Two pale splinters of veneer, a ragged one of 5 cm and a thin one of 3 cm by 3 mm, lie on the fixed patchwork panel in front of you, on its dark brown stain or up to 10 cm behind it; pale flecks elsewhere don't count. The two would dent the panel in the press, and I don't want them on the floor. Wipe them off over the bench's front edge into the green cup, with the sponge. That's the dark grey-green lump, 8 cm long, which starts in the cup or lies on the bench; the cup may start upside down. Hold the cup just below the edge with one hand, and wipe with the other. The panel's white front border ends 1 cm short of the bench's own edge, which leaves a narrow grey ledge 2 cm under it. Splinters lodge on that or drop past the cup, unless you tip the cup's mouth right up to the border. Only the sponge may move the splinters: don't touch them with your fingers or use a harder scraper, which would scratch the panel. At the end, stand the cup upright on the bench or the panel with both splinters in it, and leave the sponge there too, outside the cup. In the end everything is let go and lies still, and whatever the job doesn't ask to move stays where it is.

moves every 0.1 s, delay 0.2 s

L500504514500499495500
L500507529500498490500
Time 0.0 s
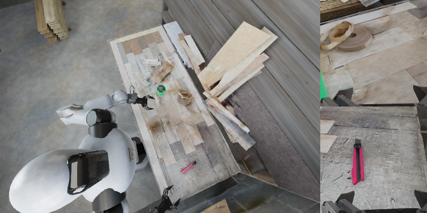C572 R535737172570558542551500414090e396695133 L494738331583556501498504400090e351688289

L496516548498495486500
L496518558498494483500
L495523565498493482500e517525507
L496522564498493482500e521528514
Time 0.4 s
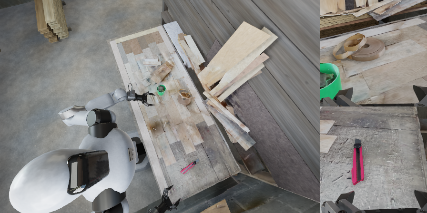C572 R535737172570558542551500414090e396695133 L494740347593537504503504400090e354694288

L496520550498495487500
L497516538499496490500
L499508520500498495500
L499506507
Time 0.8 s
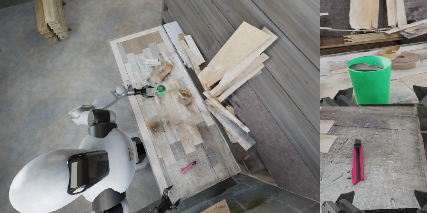C572 R535737172570558542551500414090e396695133 L492746367598516510510502401090e360702291

hold
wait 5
L507502500
L513504501
L521506502
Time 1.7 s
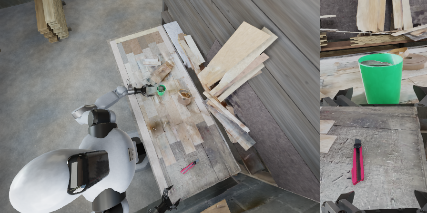C572 R535737172570558542551500414090e396695133 L492747369598516511511502401090e363705293

L526508503
L528508503
L528509503
L522507502
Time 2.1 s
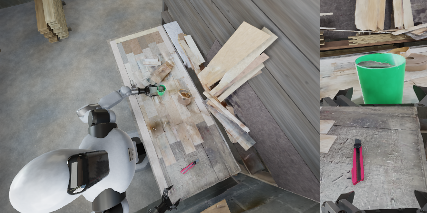C572 R535737172570558542551500414090e396695133 L502750370598516511511502401090e368709297

L517505502
L508503502500500500460
L503502501500500500460
L499501501500500500460
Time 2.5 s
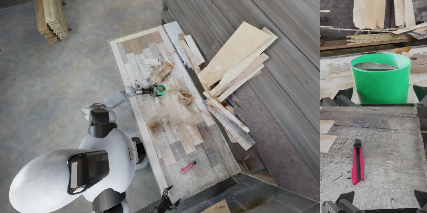C572 R535737172570558542551500414090e396695133 L509752371598515511511502401081e372713300

L499501500500500500468
L499501500500499500468
L500501500500499500468
hold
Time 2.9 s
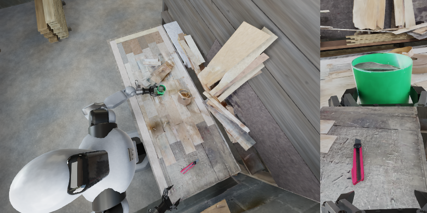C572 R535737172570558542551500414090e396695133 L509752371598515511511502401073e373713300

hold
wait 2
L501492497502501503490
L501483493504501505490
L504477486513507509490
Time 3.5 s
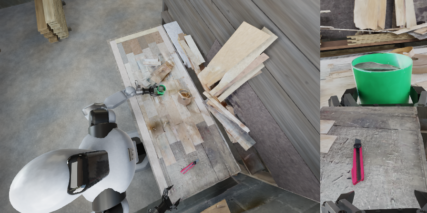C572 R535737172570558542551500414090e396695133 L509752370598517511511503401073e372711301

L507475480521513511490
L509479475528519513490
L508486471532522515490
L509489471533524515490
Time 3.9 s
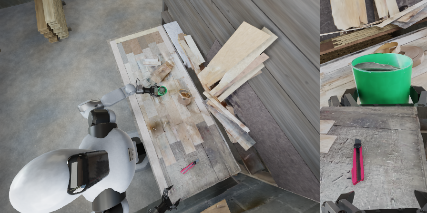C572 R535737172570558542551500414090e396695133 L511746363594533502492529405073e368703309

L509489470533526514490
L509491470533528513490
L509492469532529511490
L509494469530531509490
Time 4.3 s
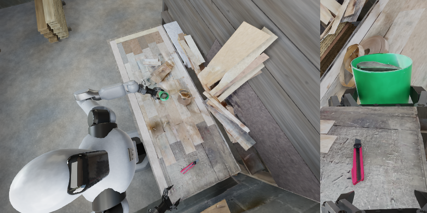C572 R535737172570558542551500414090e396695133 L515744352582556491451562438073e368689326

L508496469528532508490
L508498472528533508490
L507499471527534507490
L507500473526535505490
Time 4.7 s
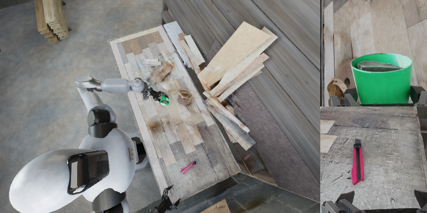C572 R535737172570558542551500414090e396695133 L518743341567572485426567496073e376675343

L506502475525535505490
L505504478523536503490
L505505480521537501490
L503508484520536501490
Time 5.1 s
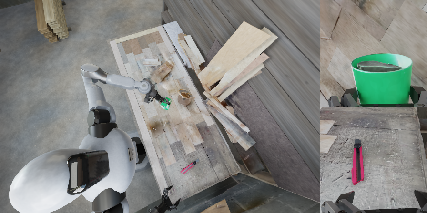C572 R535737172570558542551500414090e396695133 L521744331553583483436552556073e391661356

L504508485520536501490
L502508486519533498490
L501507487517530496490
L496506487513522492490
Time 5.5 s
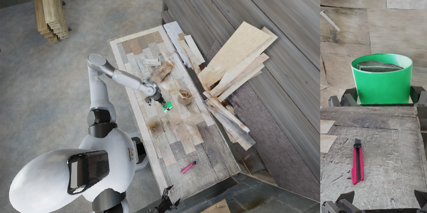C572 R535737172570558542551500414090e396695133 L523747326544588484475529593073e402651362

L495502490510515486490
L489501491504507481490
L488498493501502477490
L487498494499499476490
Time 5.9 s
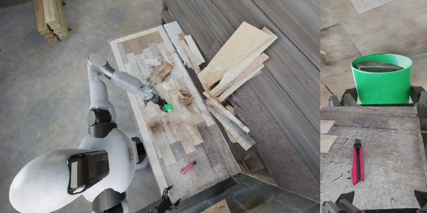C572 R535737172570558542551500414090e396695133 L522749323554583488501514599073e399653360

L486499495499499476490e454511472
L487501497500500481490e472503481
L488504499500500487490
L495502500500500494490
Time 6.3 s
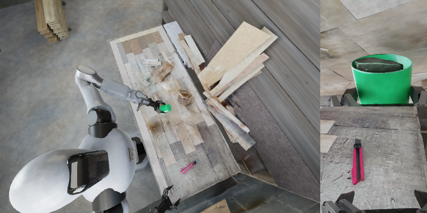C572 R535737172570558542551500414090e396695133 L518747321580559489506510599073e378663349

L497503501
hold
hold
hold
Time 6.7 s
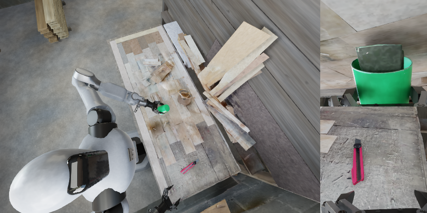C572 R535737172570558542551500414090e396695133 L516748321584553489507509599073e374664346

L504499500500500504490
L507500500499500508490
L513498500500500511490
L516497501500500513490
L518495499500501513490
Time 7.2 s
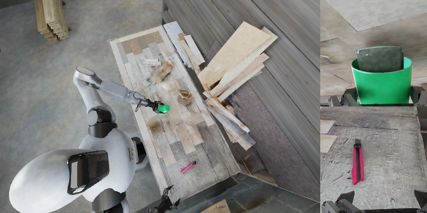C572 R535737172570558542551500414090e396695133 L517750322577563489505511599073e380662350

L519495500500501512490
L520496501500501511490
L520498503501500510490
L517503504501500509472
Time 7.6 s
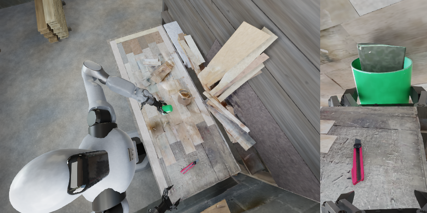C572 R535737172570558542551500414090e396695133 L524748321565575487503515599069e395656358

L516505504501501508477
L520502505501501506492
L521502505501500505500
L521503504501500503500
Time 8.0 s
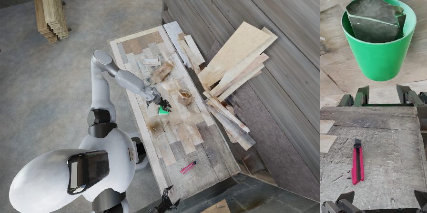C572 R535737172570558542551500414090e396695133 L531749322555582486502516599041e414643365

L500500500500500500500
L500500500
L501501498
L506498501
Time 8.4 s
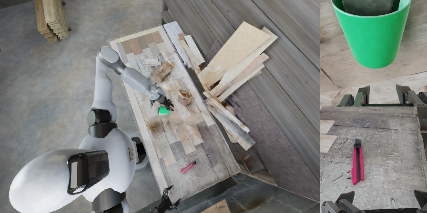C572 R535737172570558542551500414090e396695133 L534750322553583486501516599040e424637365

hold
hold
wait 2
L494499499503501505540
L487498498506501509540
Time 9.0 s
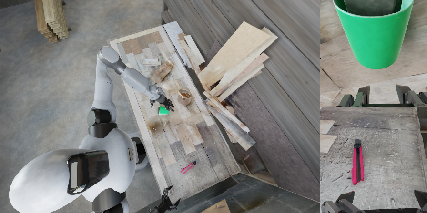C572 R535737172570558542551500414090e396695133 L535750323554583486501516599040e425636365

L483492495509502512539
L478491493511502515520
L479490492512503515509
L478492493511503515500
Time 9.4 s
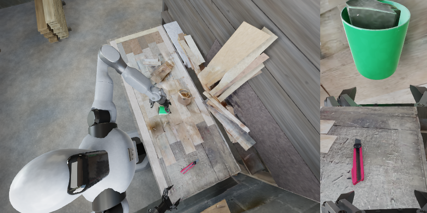C572 R535737172570558542551500414090e396695133 L527749322536593496500505600088e430631364

L480497495510503513500
L483501498509503511500e540469482
L484509500507502510500e538474481
L486513504507501508500
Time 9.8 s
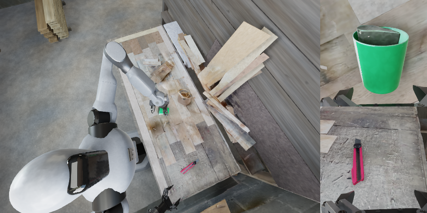C572 R535737172570558542551500414090e396695133 L518748319517598507503492600089e444621360

L488519505505500507500
L490521504504501506500
L494517505503501504500
L495513503503500503500e519496490
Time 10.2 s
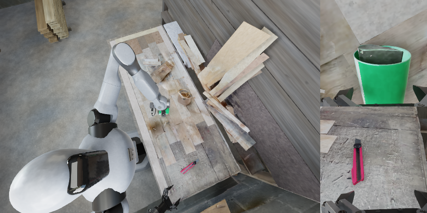C572 R535737172570558542551500414090e396695133 L513755321507599514506486599089e456616355

L498506502502500501460e513494492
L499502501501501500460
L500500501500500500460
L499500500500500500467
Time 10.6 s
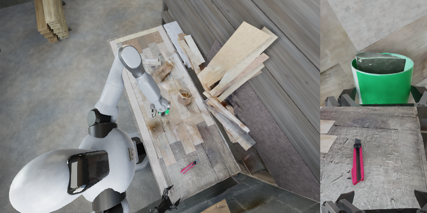C572 R535737172570558542551500414090e396695133 L512758321504599516507484598073e461616353

L499500500500500500467
L499500500500500500467
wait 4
L503495500500499495490
L507490500499498491490
L507486499499498485490
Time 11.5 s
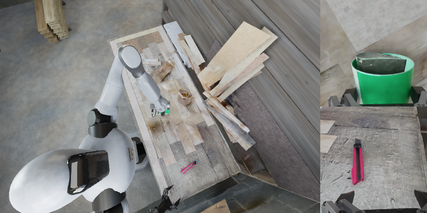C572 R535737172570558542551500414090e396695133 L512758321506599516506483598073e460616354

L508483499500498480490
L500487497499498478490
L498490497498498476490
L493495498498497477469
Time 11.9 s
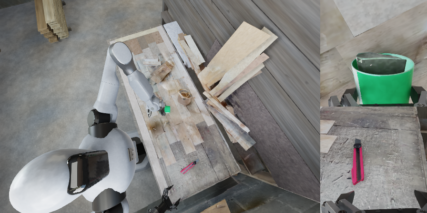C572 R535737172570558542551500414090e396695133 L517752322530594517499482598073e446619359

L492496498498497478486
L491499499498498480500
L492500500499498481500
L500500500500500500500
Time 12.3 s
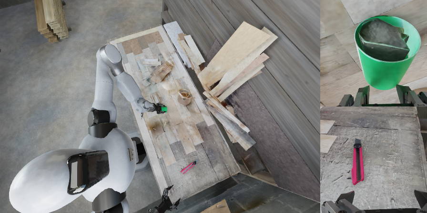C572 R535737172570558542551500414090e396695133 L518748322561577518491484598041e428630364

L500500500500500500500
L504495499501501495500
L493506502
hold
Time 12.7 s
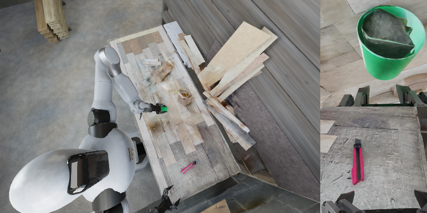C572 R535737172570558542551500414090e396695133 L518746322570569519488485598041e424634365

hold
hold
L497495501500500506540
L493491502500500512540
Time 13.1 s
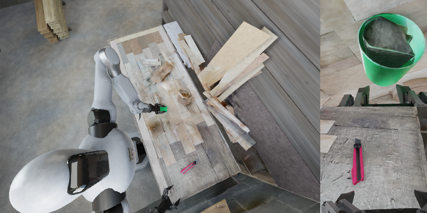C572 R535737172570558542551500414090e396695133 L518746322569569519488485598041e424633365

L494485501500501517539
L491487502500501523520
L493489501501501525508
L495494502501501525500
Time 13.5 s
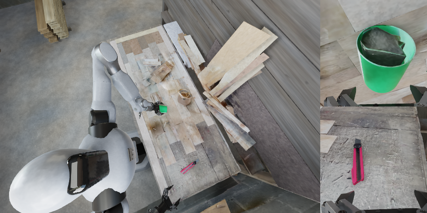C572 R535737172570558542551500414090e396695133 L511745322546587517492485599088e428623362

L497502502501501522500
L499506504501501518500
L499513504500501514500
L501518505500500510500
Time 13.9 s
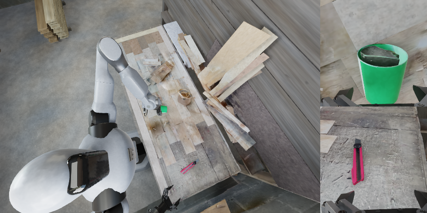C572 R535737172570558542551500414090e396695133 L507745322518597516497484599089e440612357

L501523505500500507500
L503524504500500505500
L502520504501500503500
L502515503
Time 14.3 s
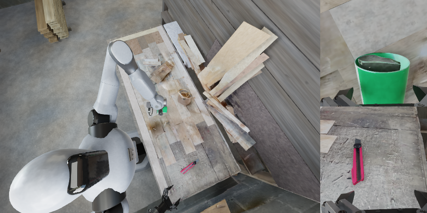C572 R535737172570558542551500414090e396695133 L507753323504599515500485599089e453611354

L501508501500500501460
L501502500500500501460e506497496
L502500500500500500460e504496496
L502500501500500500460
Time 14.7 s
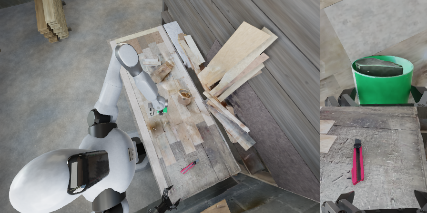C572 R535737172570558542551500414090e396695133 L507758324502599516500484599074e458614353

L501500501500500500460
L501500501500500500460
hold
hold
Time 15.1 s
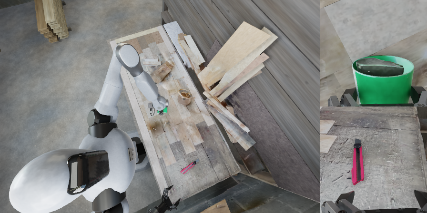C572 R535737172570558542551500414090e396695133 L507758324502599516500484599074e459613352

hold
hold
L500496501
L500493501
L501494499
L499498498
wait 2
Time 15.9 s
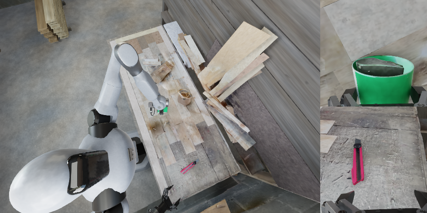C572 R535737172570558542551500414090e396695133 L507756324502599516500484599074e458612353

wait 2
L501498499498500495490
L503496499495500490490
L501495497492499485490
L502494496491499482490
